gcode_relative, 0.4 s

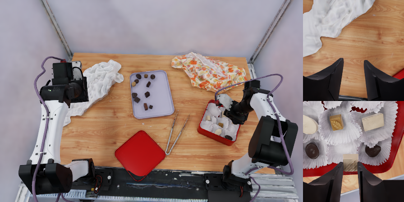R 279 -364 76, 16 20 -97, 91 -40 6, 23. L 288 335 239, 63 7 -77, 12 -99 0, 32. Camera -168 14 976, 51 3 -86, 4 -100 -1

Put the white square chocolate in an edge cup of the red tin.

T1 G91 G1 X-4.4 Y0.6 Z-18.6 A0.6 B3.4 C-0.3 S12.9
T2 G91 G1 X0.0 Y0.0 Z0.0 A0.0 B0.0 C0.0 S31.0
